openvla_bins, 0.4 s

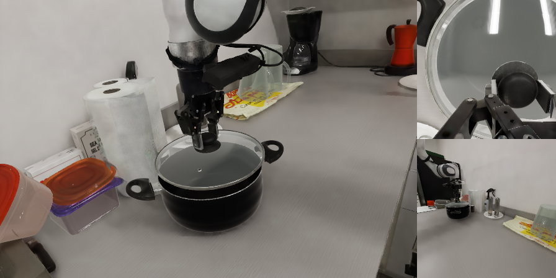R -5 2 608, 13 89 45, -61 42 -67, 46. Camera 442, -12 -89 -44

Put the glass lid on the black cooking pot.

128 128 128 128 128 128 18
